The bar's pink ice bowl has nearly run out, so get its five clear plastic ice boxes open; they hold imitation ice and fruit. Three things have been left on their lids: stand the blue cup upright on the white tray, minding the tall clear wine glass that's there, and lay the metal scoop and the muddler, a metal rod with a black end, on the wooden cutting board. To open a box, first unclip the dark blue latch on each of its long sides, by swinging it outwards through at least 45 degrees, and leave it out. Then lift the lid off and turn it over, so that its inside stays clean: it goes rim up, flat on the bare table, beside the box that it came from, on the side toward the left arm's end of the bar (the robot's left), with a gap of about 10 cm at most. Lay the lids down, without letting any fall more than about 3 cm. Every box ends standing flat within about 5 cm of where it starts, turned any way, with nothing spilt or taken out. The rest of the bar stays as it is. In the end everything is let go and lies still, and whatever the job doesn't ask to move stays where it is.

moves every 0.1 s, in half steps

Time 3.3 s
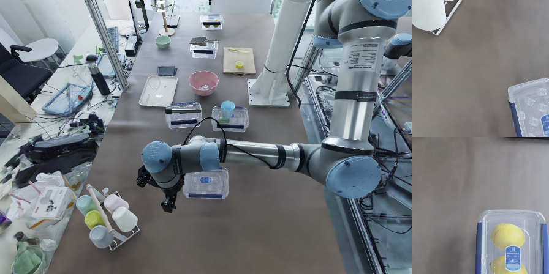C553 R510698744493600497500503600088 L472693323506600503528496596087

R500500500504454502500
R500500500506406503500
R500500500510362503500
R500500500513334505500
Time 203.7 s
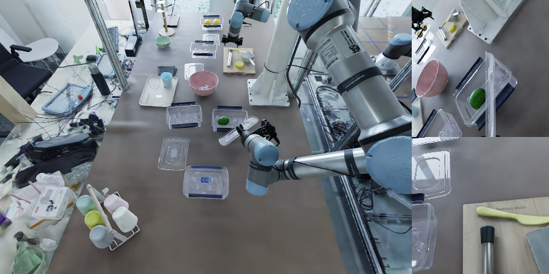C553 R547721621500586551599509485088 L539698402489564576557567452011

L504546479494526535490
L502546482495526533490
L502548486495524533490
L501548490495524531490
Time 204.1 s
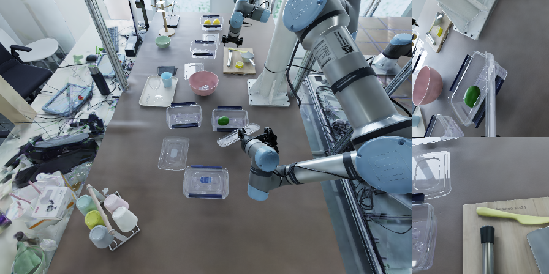C553 R547721621500586551599509485088 L540704399488564576541572445011

L501548492495522529490
L499550494495520527490
L500550496497520526490
L500550496497520526490
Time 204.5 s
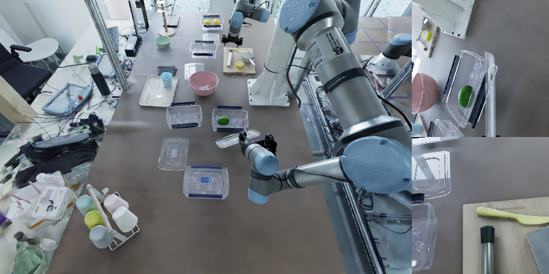C553 R547721621500586551599509485088 L540709398487565575529575441011

L500550498497520525490
L500550498498516520490
L500550500498512514490
L500550500499508510490
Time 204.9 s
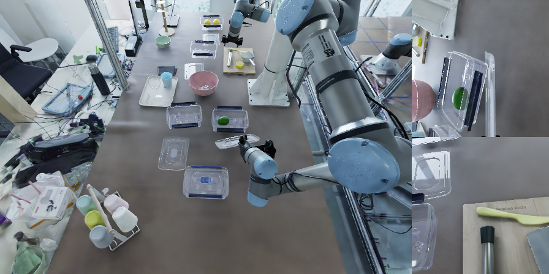C553 R547721621500586551599509485088 L540716398487564575517576438011

L500550502499504506490
L500550502499504506490
L500550502
L500550502
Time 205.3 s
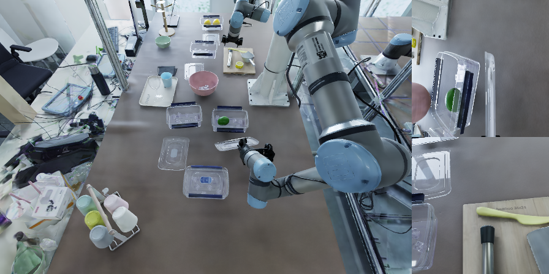C553 R547721621500586551599509485088 L540722398486565575514576437011

L500548502500504504490
L500548500
L500548498
L501546492
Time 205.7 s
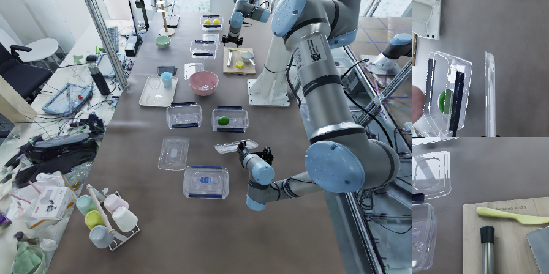C553 R547721621500586551599509485088 L540727397486564575512576437011

L503546488
L504544483
L504544479
L504544481
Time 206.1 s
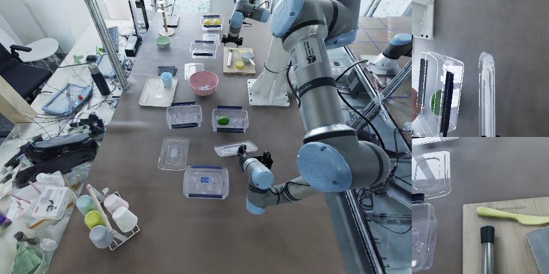C553 R547721621500586551599509485088 L540732395487564575512577437010

L504546481
L502546486
L503548488
L503548490
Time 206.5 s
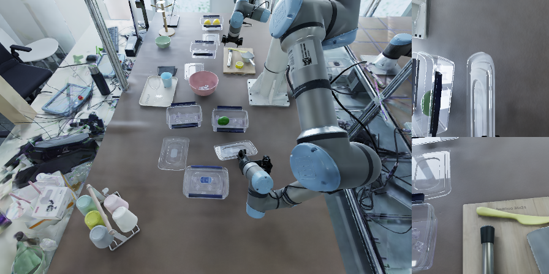C553 R547721621500586551599509485088 L541738393487564575512577437009

L503548492
L501550494
L502550496
L502550498
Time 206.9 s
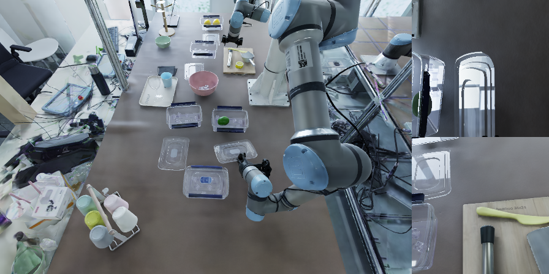C553 R547721621500586551599509485088 L541743392487564575512577437008

L502544498
L502530498500500500525
L502516498500500500525
L502504498500500500525
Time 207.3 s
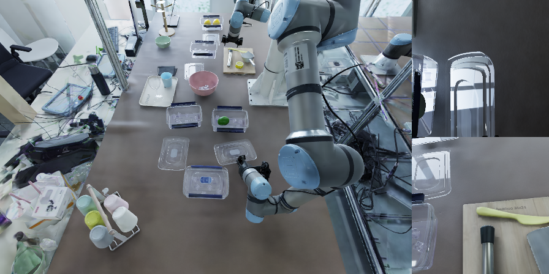C553 R547721621500586551599509485088 L541748391486564575512577437010

L502498496500500500525
L502494486500500500520
L505490475
L505480473
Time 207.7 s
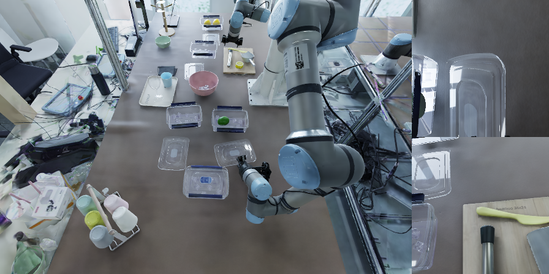C553 R547721621500586551599509485088 L541747390486564575512577437033

L505472473
L504462479
L502464486
L501462490
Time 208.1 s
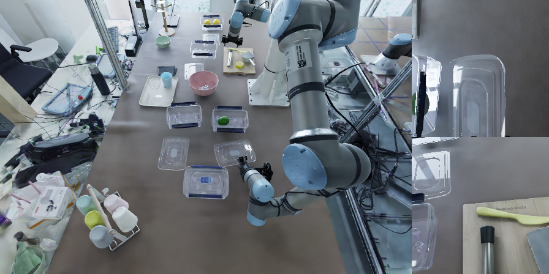C553 R547721621500586551599509485088 L542744388486564575512577437033

L499460494
L500456496
L500454496
L500452496
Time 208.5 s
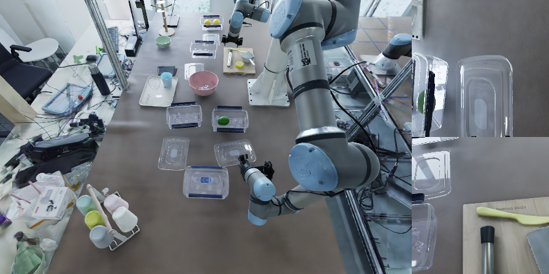C553 R547721621500586551599509485088 L542739387486564575512577437033

L498452496
L498462498
L496462496494500499500
L495462492488498499500
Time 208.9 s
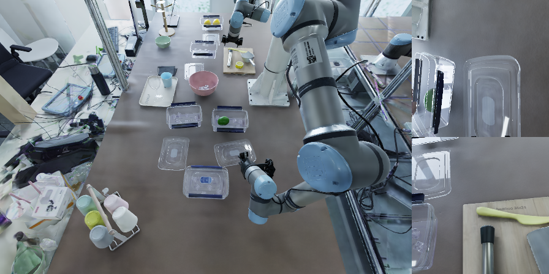C553 R547721621500586551599509485088 L541733387487565575512576436033

L493460491484498498500
L491458489480498498500
L491456489478498498500
L491456489478498498500
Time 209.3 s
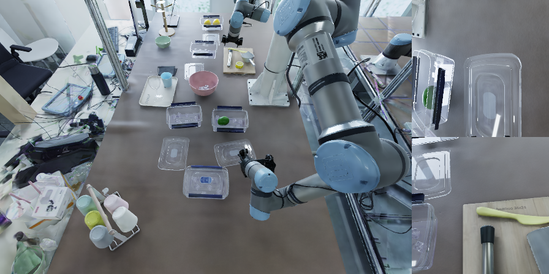C553 R547721621500586551599509485088 L540728386486570570513571431033

L489454489478498498500
L489454487478498498500
L489454487478498498500
L489454487478498498500
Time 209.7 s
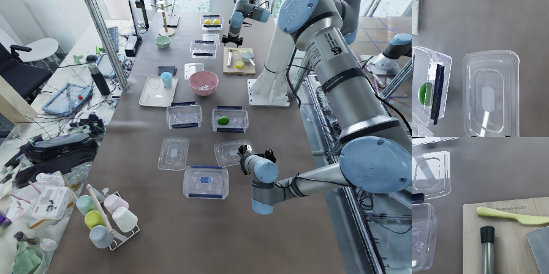C553 R547721621500586551599509485088 L539723384486577563514564424033

L489456487480498498500
L489456487480498498500
L489456487478496498500
L491460489480498498500
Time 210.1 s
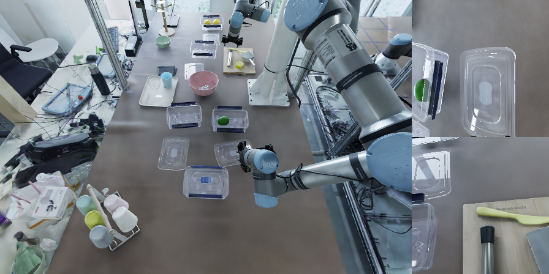C553 R547721621500586551599509485088 L537717383486582555515557419033

L491464491482498498500
L493468491484498498500
L495474492488498499500
L495480494492498499500
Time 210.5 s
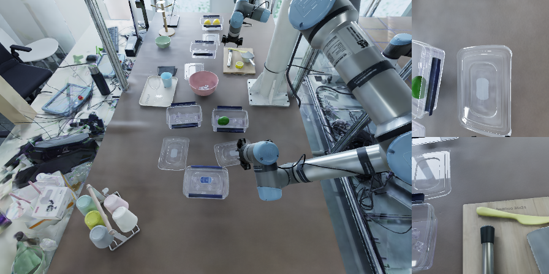C553 R547721621500586551599509485088 L537714382486586550516552416033

L498488496
L498492498
hold
hold
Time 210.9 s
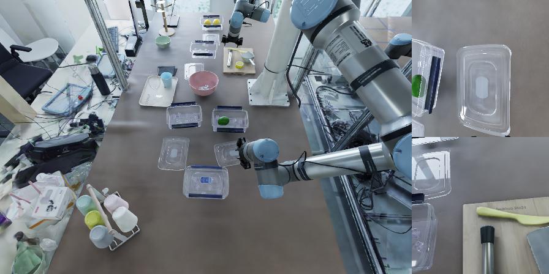C553 R547721621500586551599509485088 L536712381486587548517550415033

hold
L500500500506460477500
L500502500511420455500
L500502500519382434500
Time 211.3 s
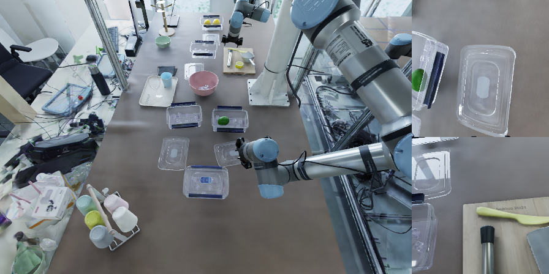C553 R547721621500586551599509485088 L536712381486587548533549419033

L500502500524356421500
L500500500519384436500
L500500500513416454500
L500500502507450473500
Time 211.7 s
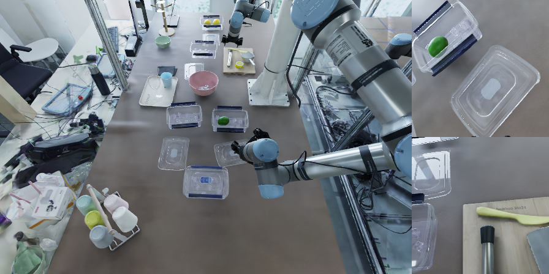C553 R547721621500586551599509485088 L536712381487587548577539450033

L498500502504474485500
L498500502501488494500
hold
hold
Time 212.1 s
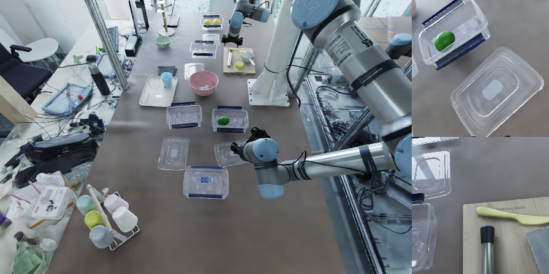C553 R547721621500586551599509485088 L536712381486587548583536457033

hold
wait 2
L498502500
L492506499498494498500
L480512498496486496500
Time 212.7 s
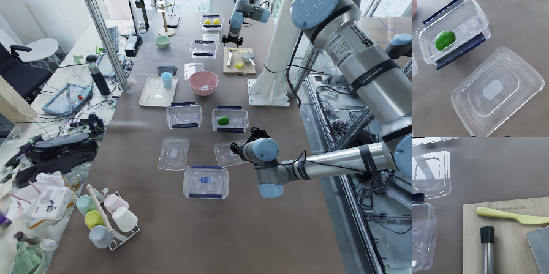C553 R547721621500586551599509485088 L536712381486587547583536458033

L466518498493476495500
L450524499489466491500
L435528497487456489500
L423532494483448488500
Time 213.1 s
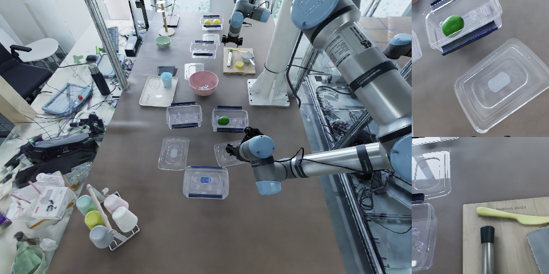C553 R547721621500586551599509485088 L532714381484589543588532466033

L412534487480438486500
L404534482478430486500
L399534477476422486500
L398530469475416489500
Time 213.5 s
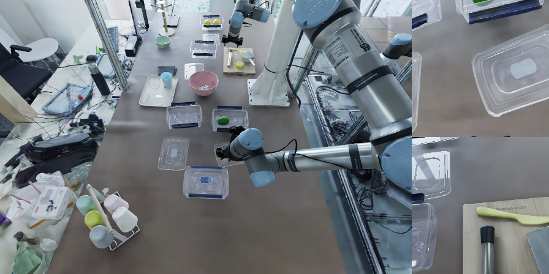C553 R547721621500586551599509485088 L519719379479594528597524492033

L397524463473410489500
L401518456471406491500
L406510450469402493500
L413500443470400497500
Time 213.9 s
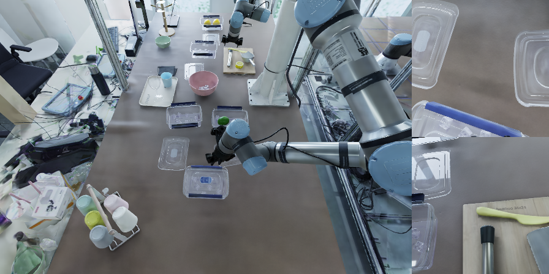C553 R547721621500586551599509485088 L507722374477597507594521527033

L423490438468400499500
L432480433468400503500
L442470430466402506500
L454460428467404510500
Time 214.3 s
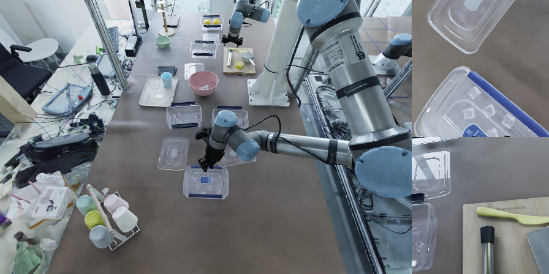C553 R547721621500586551599509485088 L499721365478596484575527560033

L464452427465406512500
L474444428465410514500
L483438431465416514500
L491434435465422516500
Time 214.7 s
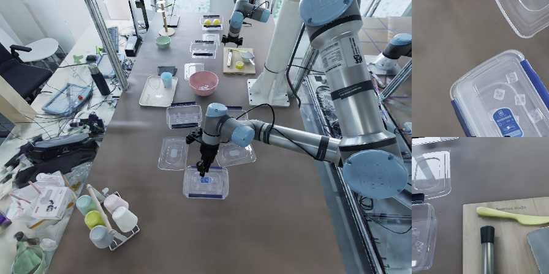C553 R547721621500586551599509485088 L495715357484591462547541578033

L500432440467428516500
L504432445469434515500
L509436453471442515500
L510440459475450515500
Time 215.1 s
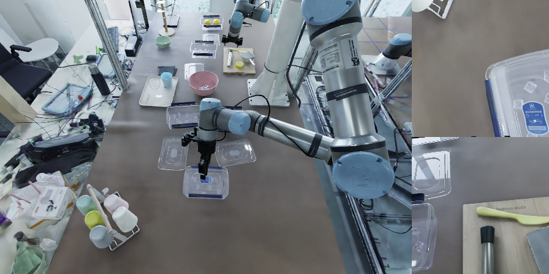C553 R547721621500586551599509485088 L495707350491584447521553582033

L511448467479458512500
L509456473483468510500
L508468481487478507500
L505478489492486505500
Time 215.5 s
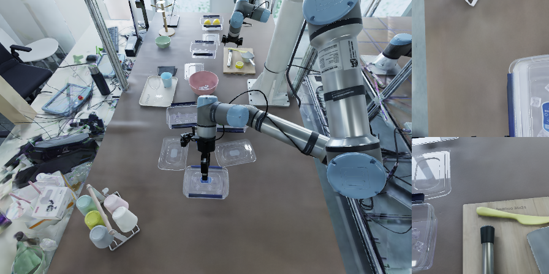C553 R547721621500586551599509485088 L497702346496580440508560580033

L501486494496492502500
L500492498
L500496500
hold
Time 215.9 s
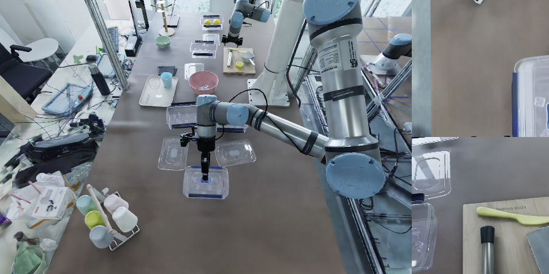C553 R547721621500586551599509485088 L497700345497579439505561579033

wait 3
L500506500
L500514498
L500524498
L500534496
L502542496
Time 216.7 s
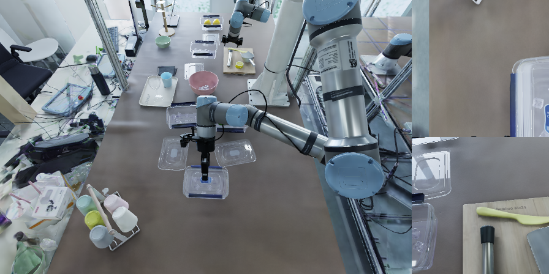C553 R547721621500586551599509485088 L497702346497579439504561579033

L502546496
L502548496
L501548494
L501548494
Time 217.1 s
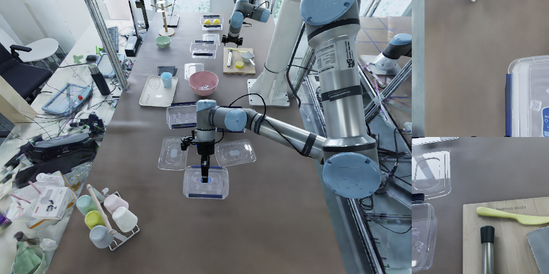C553 R547721621500586551599509485088 L497708346497579439504561579033

L503548494
L503548494
L503548494
L503548494
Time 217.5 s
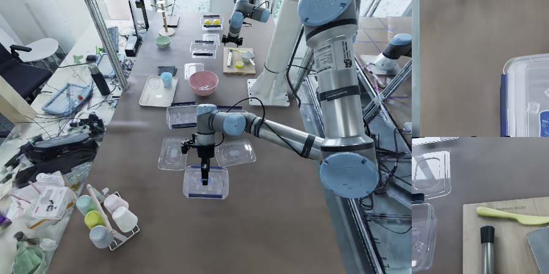C553 R547721621500586551599509485088 L497713345497579439504561579033

L503548494
L502536496
L502536496
L502534496
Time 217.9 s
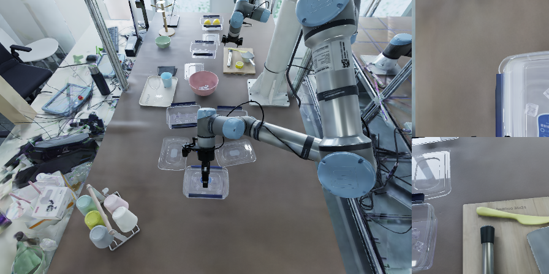C553 R547721621500586551599509485088 L497718345497579439504561579033

L500530498
L500530498
L500530498
L500528498
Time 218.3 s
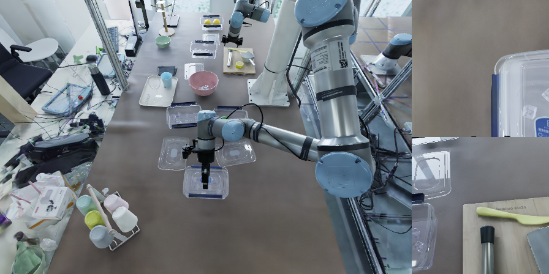C553 R547721621500586551599509485088 L497722345497579439504561579033

L502524498
L502522498
L502522498
L500520498
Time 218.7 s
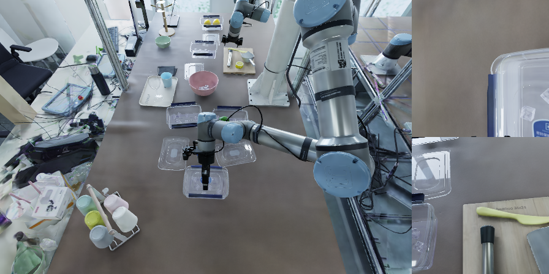C553 R547721621500586551599509485088 L497724345497579439504561579033

L500520498
L500518498
L500516498
L500514498
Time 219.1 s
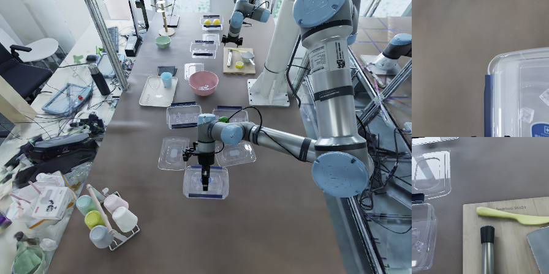C553 R547721621500586551599509485088 L497726344497579439504561579033

L502514498
L502512498
L502512498
L500512498
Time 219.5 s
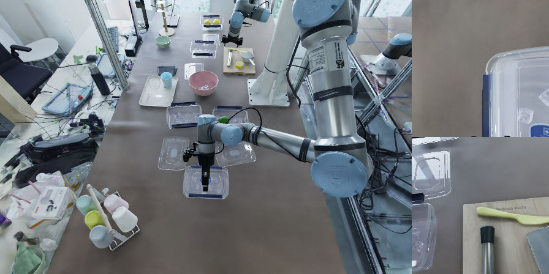C553 R547721621500586551599509485088 L497727344497579439504561579033

L500512498
L500510498
L500510498
L500510500
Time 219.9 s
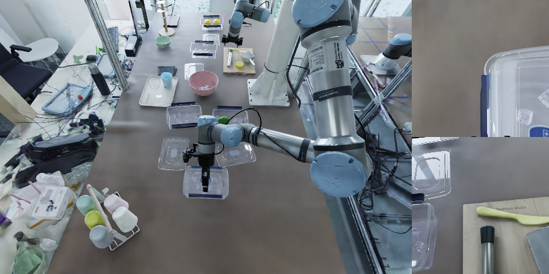C553 R547721621500586551599509485088 L497728344497579439504561579033

L500510500
L500510500
L502510498
L502510498
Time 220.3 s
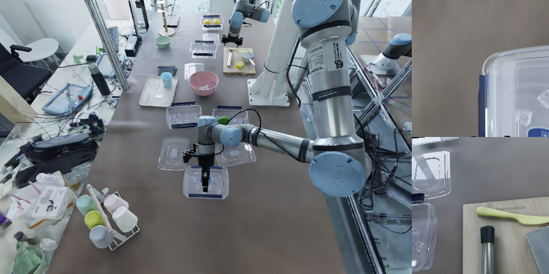C553 R547721621500586551599509485088 L497729344497579439504561579033

L502510498
L502508498
L502508498
L502508500
L502508500
L502508500
L502508500
L502508500
L502508500
L502508498
L502508498
L502508498
L502508498
L502508498
L502502498
L502494498
L501488488
L502484480
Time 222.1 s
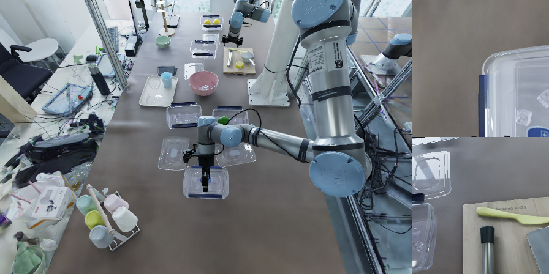C553 R547721621500586551599509485088 L497729344497579439504561579032

L501486468
L500490460
L499492456
L499496452
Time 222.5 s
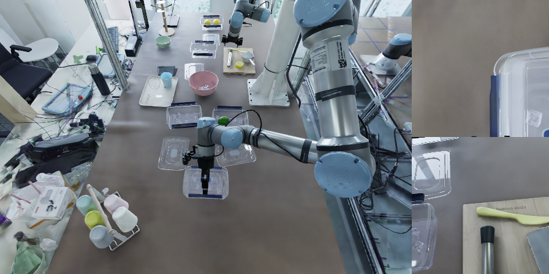C553 R547721621500586551599509485088 L497727340497579439504561579032

L501500454
L501504456
L502510464
L501514468
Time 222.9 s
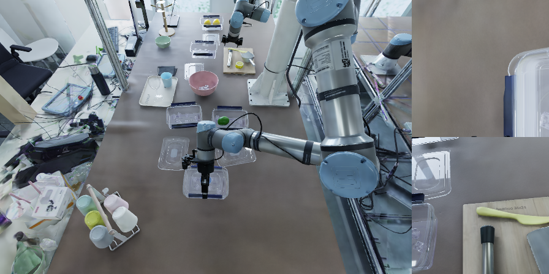C553 R547721621500586551599509485088 L496727336497579439504561579032

L501516472
L501514474
L501514472
L501514472
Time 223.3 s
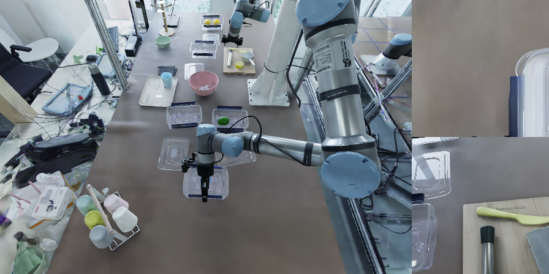C553 R547721621500586551599509485088 L496729333497579439504561579032

L501518472
L501520472
L501524474
L501524474
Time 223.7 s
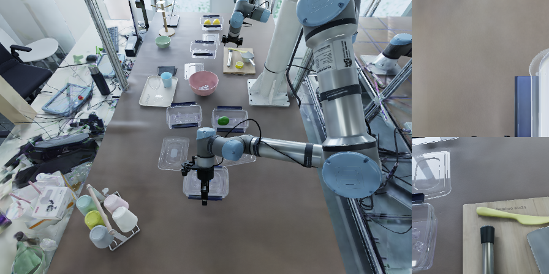C553 R547721621500586551599509485088 L496731330497579439504561579032

L502524478
L502524482
L503512490
L502500496
